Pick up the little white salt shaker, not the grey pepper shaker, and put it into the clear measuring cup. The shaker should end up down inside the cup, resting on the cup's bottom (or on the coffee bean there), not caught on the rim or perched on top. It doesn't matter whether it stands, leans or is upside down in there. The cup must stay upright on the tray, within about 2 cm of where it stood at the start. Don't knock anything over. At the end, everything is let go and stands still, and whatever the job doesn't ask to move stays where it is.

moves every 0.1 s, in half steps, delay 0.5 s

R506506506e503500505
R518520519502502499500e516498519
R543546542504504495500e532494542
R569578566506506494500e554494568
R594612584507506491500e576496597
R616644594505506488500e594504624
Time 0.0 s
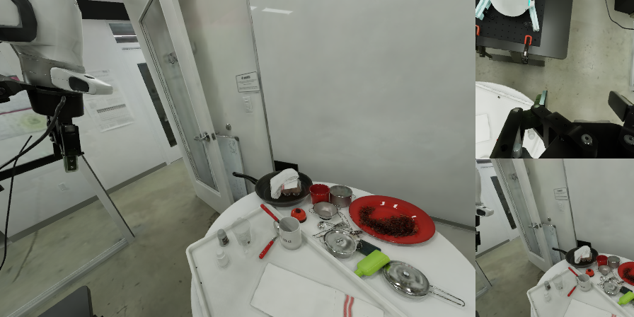C524 R395525337460591491426474562084e361440244

R629672600504506486500e609516645
R636696601503506482500e615534660
R640718592501504478500e617552668
R639732578500502477500e615572671
R633740561499500475500e609590665
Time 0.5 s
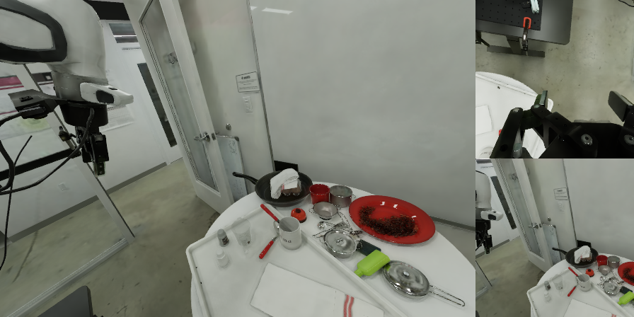C524 R404536345464593496428474564084e367440252

R626738544500496472500e600604657
R613730526499494470500e586614642
R599714511499492470500e571618625
R584688501498490473500e557614608
R570658496497490476500e542602587
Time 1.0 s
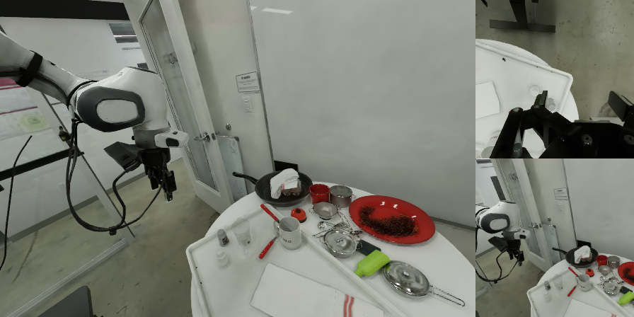C524 R428574360476597501429482568084e386446277

R556620497498490480500e530584566
R540578502501492486500e516560544
R527538507501494490500e505532525
R519510509500494493500
R513496511500496496500
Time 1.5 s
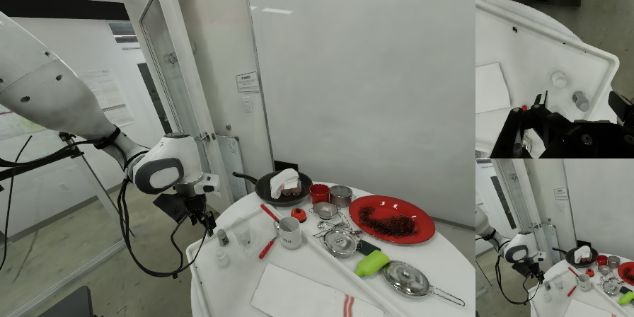C524 R447619360494600500425495567084e401465301

R510492508
R508494505
R505496501
R504498500
hold
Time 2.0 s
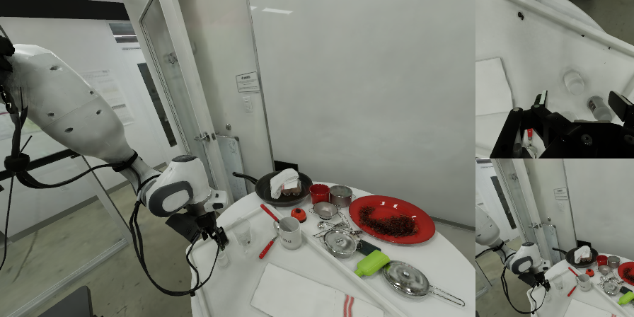C524 R451629360499600500424499565084e405474308

hold
hold
hold
R503520517500500500474
R505540532500500500474
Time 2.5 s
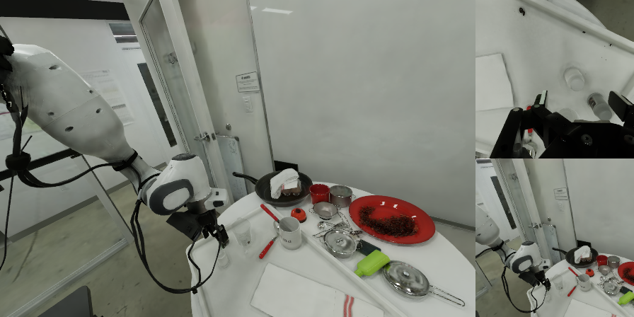C524 R452628360500600500423500564084e404474308

R505542532500500500478
R501556525501500502486
R500560516501502502495
R500552512
R499548510
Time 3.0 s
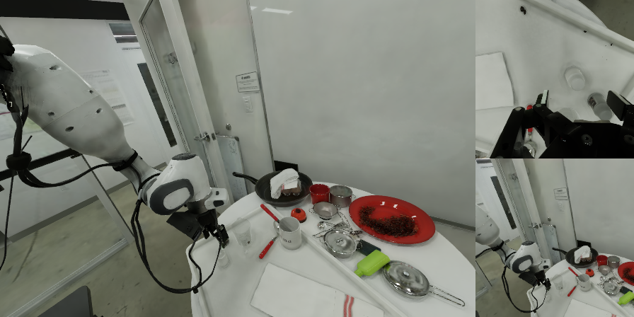C524 R452629361500600500423500564076e404475309

R499542510
R499538510
R499528510504504500500
R498524508504504500500
R498522508505506501500
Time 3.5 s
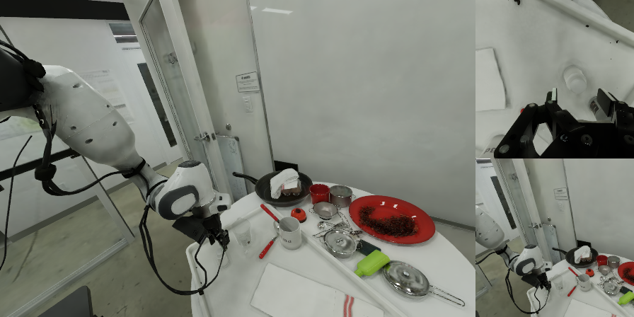C524 R453637363500600498422501562058e406482312

R495520508505506501500
R495522508505506501500
R497522506505506501500
R497520506505506501500
R497516506505506501500
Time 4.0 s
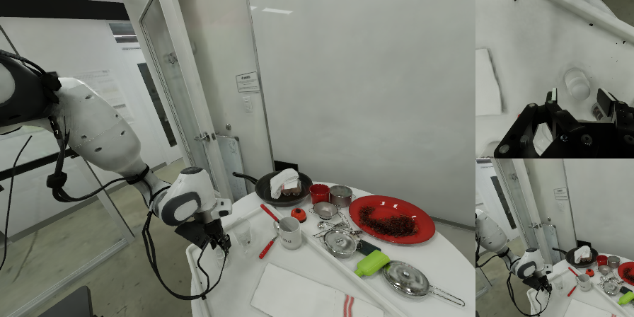C524 R452642363501600498422502562058e407486314

R498512508505506501500
R498510508505506501500
R498508508505506501500
R498506508505506501500
R497506506504506502500
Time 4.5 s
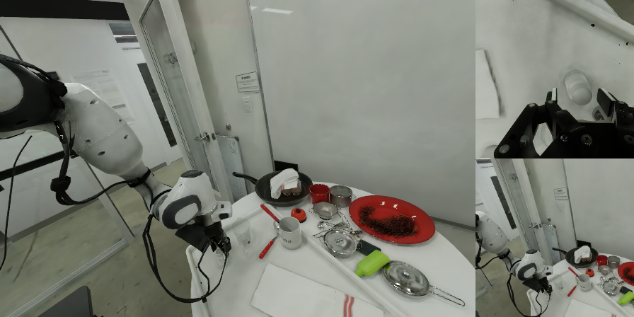C524 R452645363501600497421502562058e407488315

R498504504
R499502503501504502460
R499500503500502500460
R498500501500500500460
R498500501500500500460
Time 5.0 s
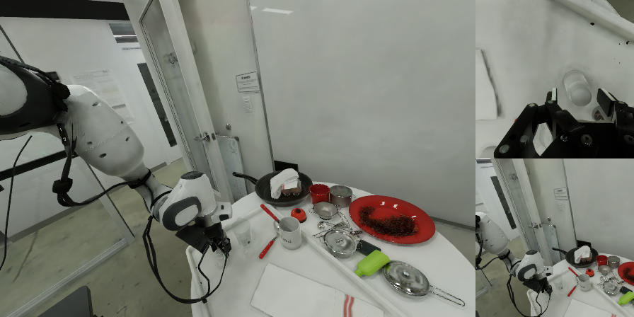C524 R452646363501600499422501562058e408488315

R499500498500500500462
R499500498500500500465
R499500498500500500465
R499500498500500500465
hold
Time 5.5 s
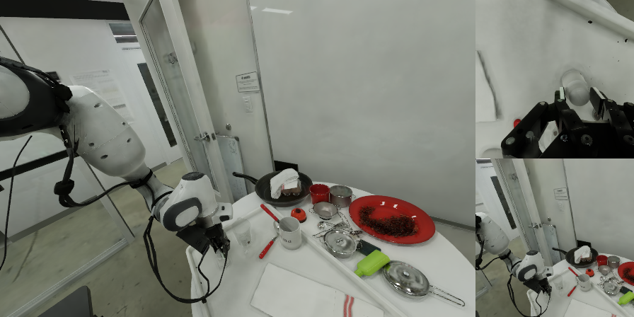C524 R452646364500600500423500564036e408489315

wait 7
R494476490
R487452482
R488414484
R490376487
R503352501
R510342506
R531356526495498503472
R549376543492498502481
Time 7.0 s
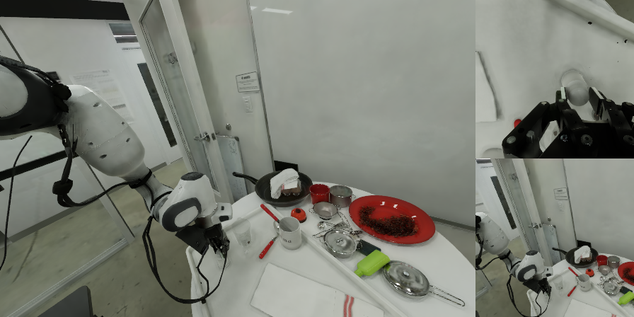C524 R451644363500600500423500564035e408486313

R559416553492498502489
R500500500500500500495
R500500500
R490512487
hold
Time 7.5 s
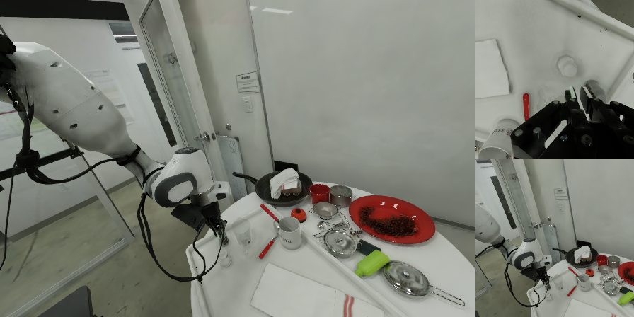C524 R456621369500600503424498564005e404474308

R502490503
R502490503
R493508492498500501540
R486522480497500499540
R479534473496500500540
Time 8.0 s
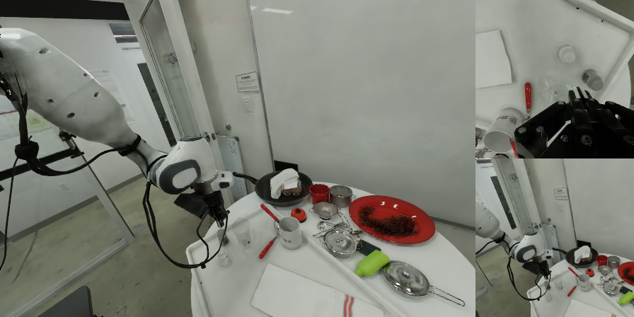C524 R458619371500600503424498565000e404473307

R481532476496500500540
R482532481497500499540
R484530484497500499540
R484528484497500499540
R485526486497500499540
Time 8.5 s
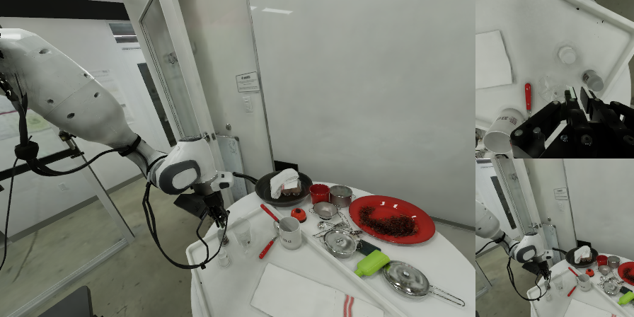C524 R458619370500600503424498565015e404473307

R486524488497500499532
R486522488497500499523
R487522489497500499515
R487520489497500499507
R490516492
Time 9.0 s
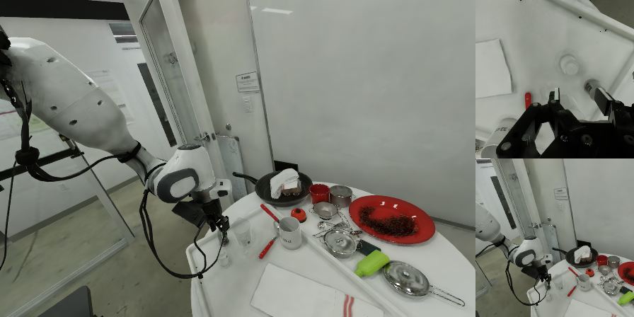C524 R455625367499600501424499565060e404474308

R491512493
R494508497
R494506497
R494506497
R494506497
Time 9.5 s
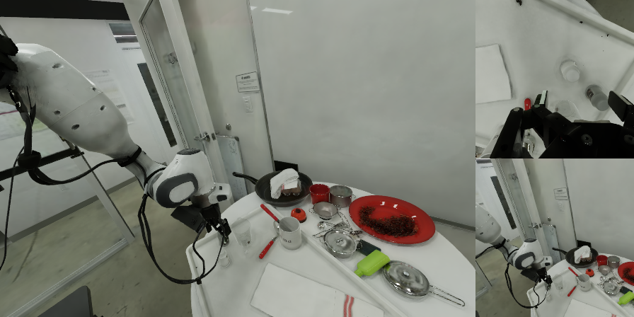C524 R454627365499600500424499565083e405475309

R495506499
R496504498
hold
R503502498
R505500497
R503500498
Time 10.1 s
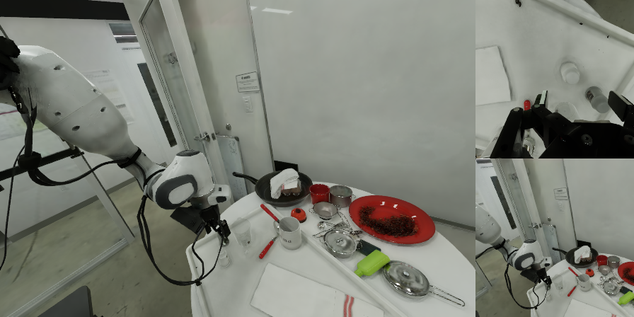C524 R453628365499600500424499565083e405476309

hold
hold
hold
hold
hold
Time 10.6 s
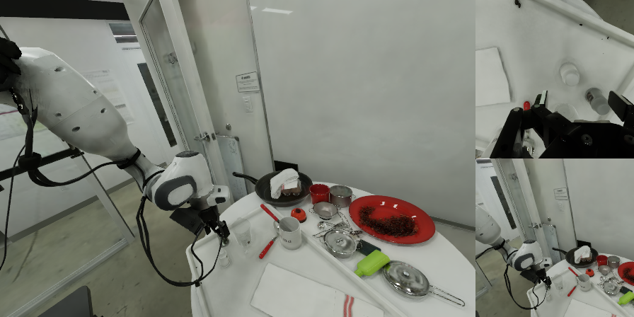C524 R453628364499600500424500565083e404476309

hold
R505518504500500500475
R510538508500500500475
R508554509502500499478
R508562509502500499486
R506552510500500500495
R503544512
R501534513
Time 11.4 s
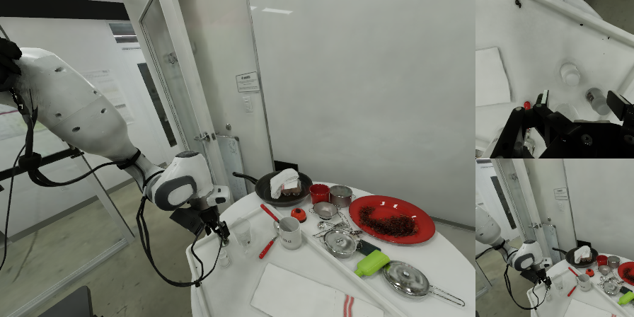C524 R453629364500600499424500565076e404477310

R501528513
R501520513
R500518512
R499518510
R497516511
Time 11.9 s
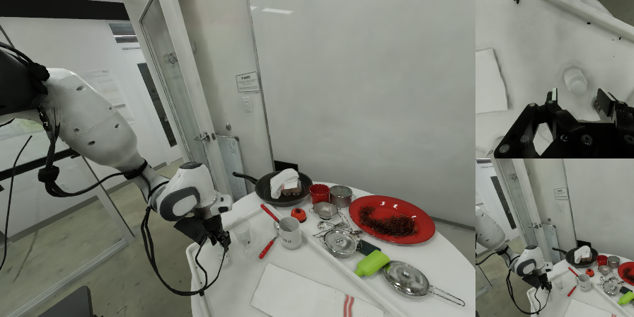C524 R454638363501600498424502565058e406483313

R497516511
R497516511
R499514510
R499512510
R499510510
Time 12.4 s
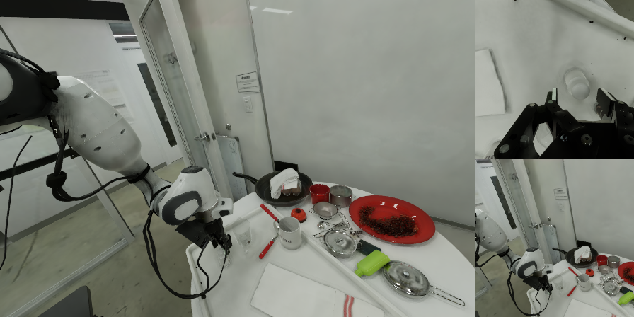C524 R454641363501600498424502565058e407486314

R499506510
R500504512
R500504512
R500502512
R499504510
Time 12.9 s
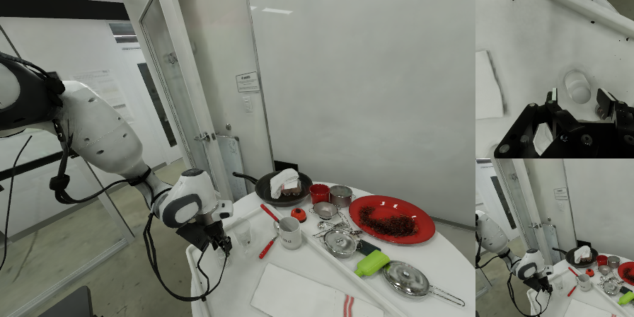C524 R453643363501600498424502565058e407487315

R500502504504500502460
R501502502501500502460
R502500499501498502460
R502500499500498500460
R499500498500498500463
R497500499500498500470
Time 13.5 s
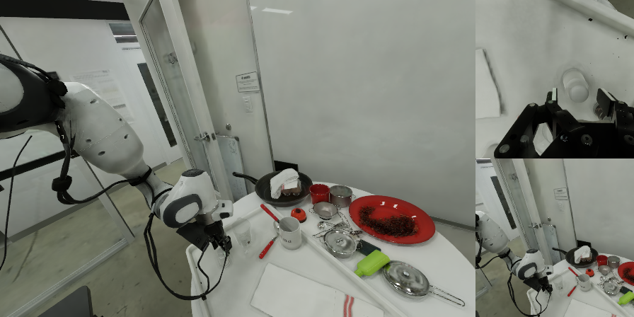C524 R453644364501600499424501565056e407488315

R497500499500498500470
R499500498500498500470
hold
hold
hold
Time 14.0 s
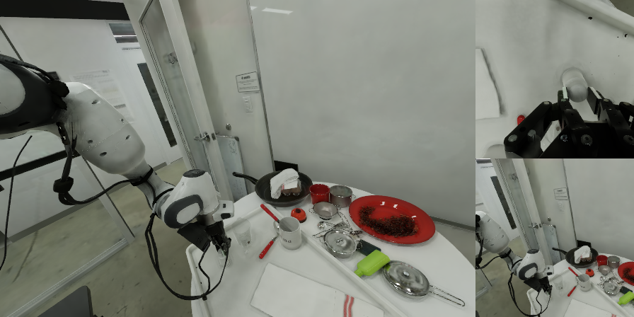C524 R454644364500600500424500565030e408488314

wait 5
R492476491
R487454482
R489416486
R495380491
R508356505
R512346509
R529358525
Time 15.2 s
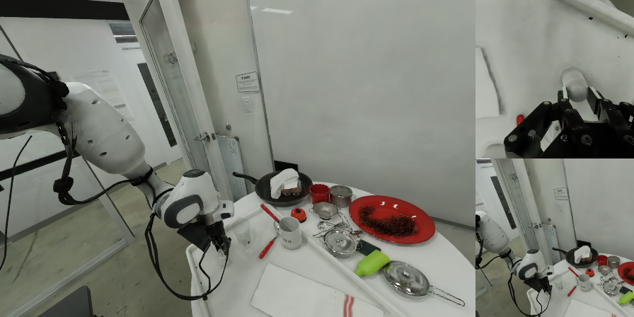C524 R453644364500600500423500564030e408487314

R542374540494498501490
R553410550492500502490
R560442558491500501490
R560466558491500501490
R546486543493500500490
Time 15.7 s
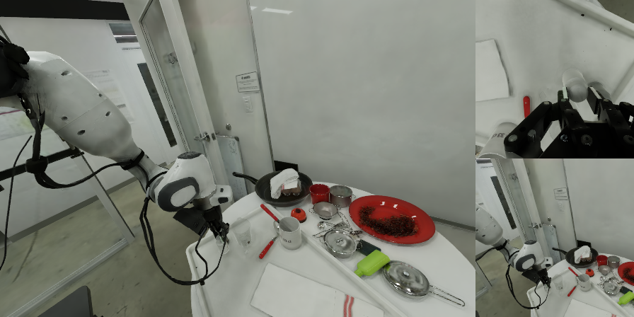C524 R456627367501600503424499565030e405477309

R543504537493502500490
R540514532492502498490
R541516529490502499490
R537512527491502501490
R535508524493502500490
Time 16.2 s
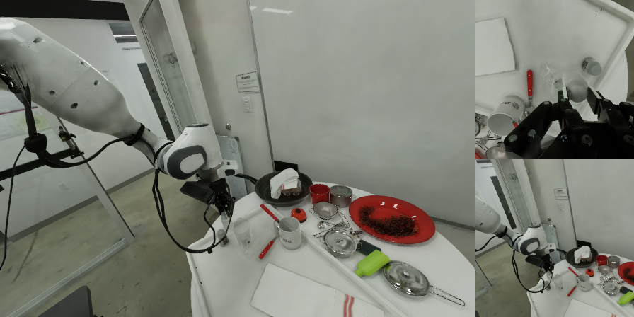C524 R465611377499600503423497564030e404473307

R528504516493502500490
R522506510493502500490
R516508507493502500490
R513510506493502500490
R512512505493502500490
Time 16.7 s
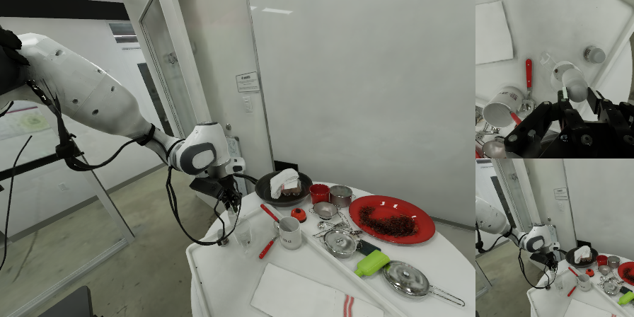C524 R470613383500600503423498564030e407480310

R512510505493502500490
R510504501493502500490
R509500499493504500490
R506496499493504500490
R506494499493504500490
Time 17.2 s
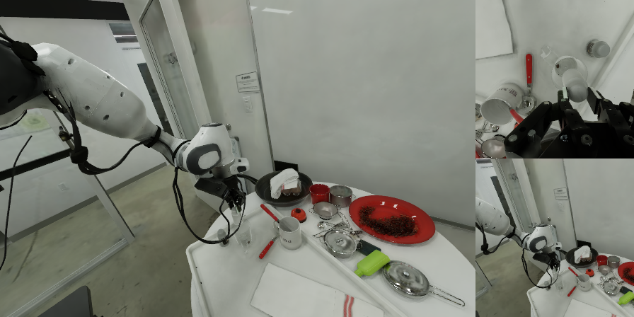C524 R473616386500600503423498564030e408483312

R506492499493504500490
R505492497493504500490
R506494499493502500490
R505496497
R503500498
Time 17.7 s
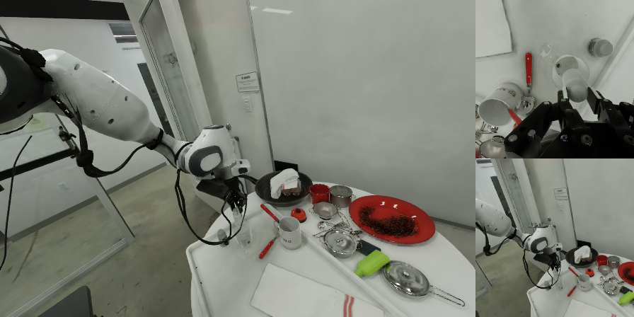C524 R474618386500600503423498563030e409485313

hold
hold
hold
hold
hold
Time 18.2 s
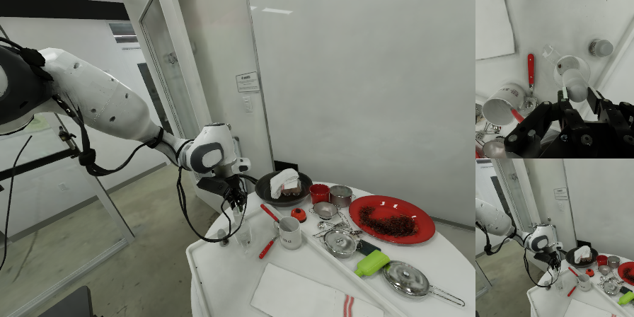C524 R474616386500600500424500564030e409486313

hold
hold
hold
hold
hold
R501516509
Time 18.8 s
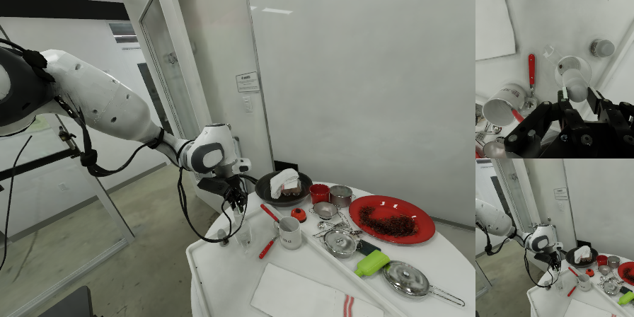C524 R474617386500600499424500564030e409486313

R503534517
R503558517
R504578514
R502586511
R504584511
R506562515506502499490
R506552518509502499490
R506544518509502499490
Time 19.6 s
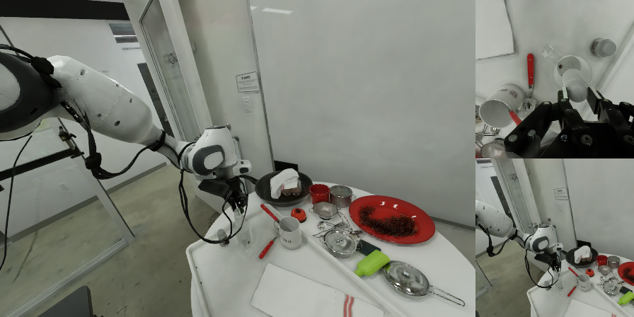C524 R474621387500600498423501564030e409489314

R505536516509502499490
R505536516509502499490
R504532514509502499490
R502530515510502501490
R502524515510502501490
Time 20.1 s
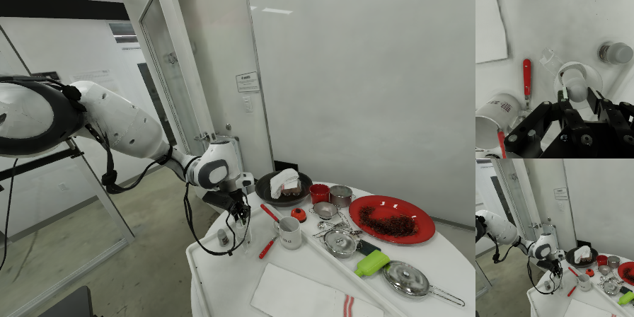C524 R474633386500600496423502564030e411498317

R501524513510504501490
R503524512510504501490
R503520512510504501490
R503520512508504502490
R502518511508504502490
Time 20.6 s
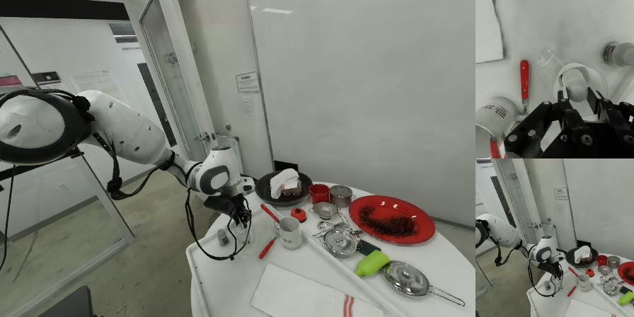C524 R474638386500600496423503563030e411502318

R503514512510504501490
R502510511510502501490
R503508512510502501490
R503508512508502502490
R502508511508502502490
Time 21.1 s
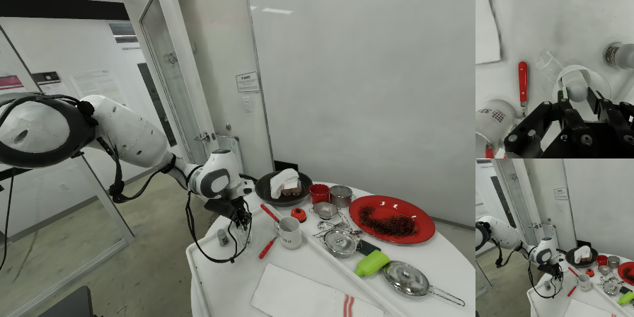C524 R473641385501600496423503563030e412503318

R502508511508502502490
R502506511508502502490
R501504506505502501490
R500502504
hold
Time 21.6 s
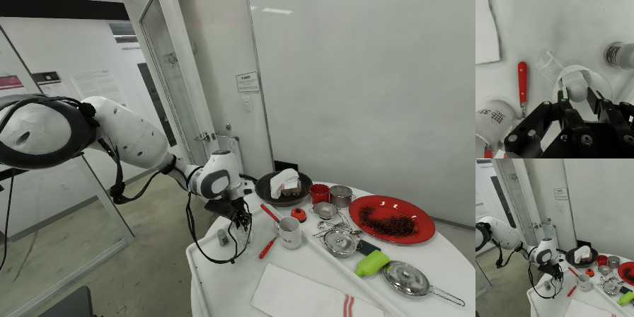C524 R473641385501600496423503564030e412504318

R498500501500498500514
R496498498500498500505
R494496494500498500505
R491494489
R487484487
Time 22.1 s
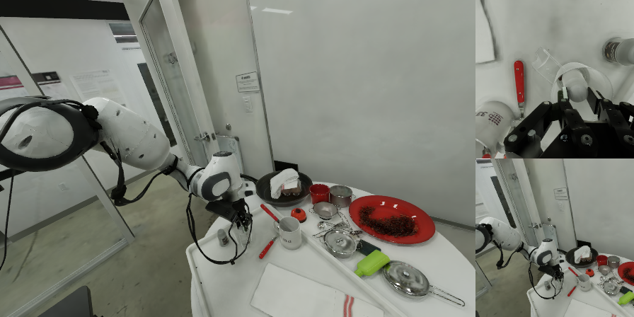C524 R474642387500600500424500565030e413505318

R484472481
R483454480
R482436478
R482416478
R481402479
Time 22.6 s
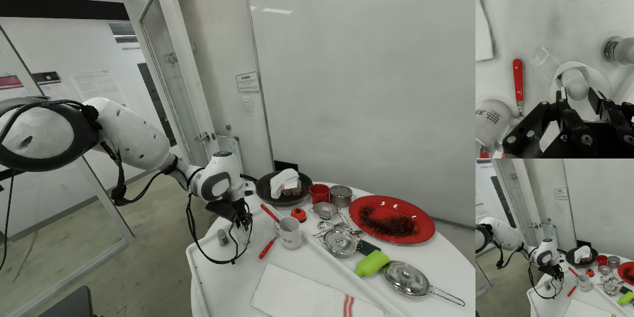C524 R474642387500600500424500565034e413504318

R479386475
R477376472495500503500
R473376467492500502526
R474378464490500503526
R475402461490498503540
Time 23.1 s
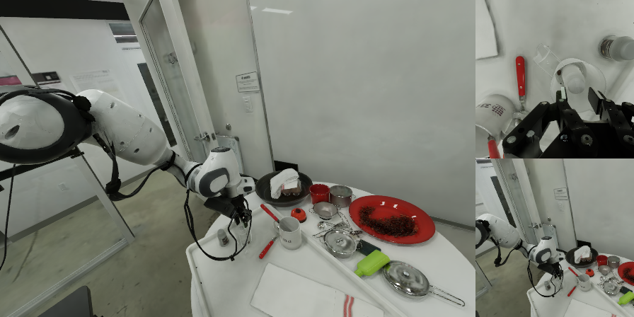C524 R474635388501600502424499565034e412498316

R475426461489500502538
R477456460489500502530
R479476461489500502522
R480486463489500502514
R484488465489500502505
